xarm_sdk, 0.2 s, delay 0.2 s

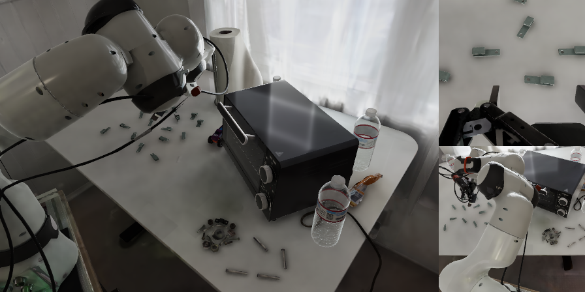R 434 448 54, -57 34 -75, 51 86 1, 87. Camera 190 -541 647, 35 70 -62, 86 -51 -9
arm.set_servo_cartesian([433.9, 448.0, 53.9, 179.3, -41.7, 149.9])
arm.set_gripper_position(850)

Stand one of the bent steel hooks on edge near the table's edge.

arm.set_servo_cartesian([441.6, 468.4, 39.1, 180.2, -47.2, 143.0])
